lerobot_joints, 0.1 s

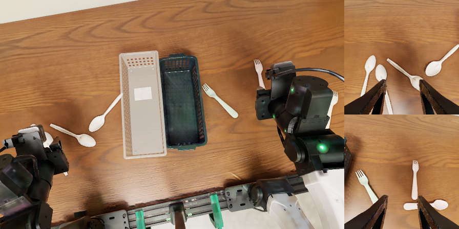R joints -6 52 41 -32 3 -9, 284 -295 189, 69 -14 -71, -4 -99 16, 40. L joints 10 43 32 -31 3 9, 256 295 168, 73 10 -68, 6 -99 -9, 43. Camera 148 -6 753, 20 -5 -98, -20 -98 1
{"right_j1.pos": -5.6, "right_j2.pos": 51.6, "right_j3.pos": 41.0, "right_j4.pos": -32.4, "right_j5.pos": 3.1, "right_j6.pos": -9.0, "right_grip.pos": 43, "left_j1.pos": 10.4, "left_j2.pos": 42.9, "left_j3.pos": 32.0, "left_j4.pos": -30.6, "left_j5.pos": 3.4, "left_j6.pos": 9.4, "left_grip.pos": 47}

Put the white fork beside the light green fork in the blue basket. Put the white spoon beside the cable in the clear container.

{"right_j1.pos": -8.5, "right_j2.pos": 65.8, "right_j3.pos": 53.4, "right_j4.pos": -39.3, "right_j5.pos": 1.9, "right_j6.pos": -9.8, "right_grip.pos": 39, "left_j1.pos": 14.8, "left_j2.pos": 55.6, "left_j3.pos": 42.3, "left_j4.pos": -36.1, "left_j5.pos": 2.0, "left_j6.pos": 16.8, "left_grip.pos": 39}
